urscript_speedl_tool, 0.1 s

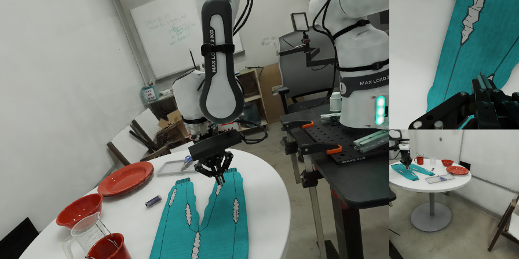R -37 382 618, 2 100 0, -99 2 -16, 1. Camera 439, -10 30 95, 95 30 0

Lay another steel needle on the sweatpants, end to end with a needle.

speedl(in_tool([0.128, -0.040, 0.003, -0.04, -0.01, 0.67]), a=5)
rq_move(255)
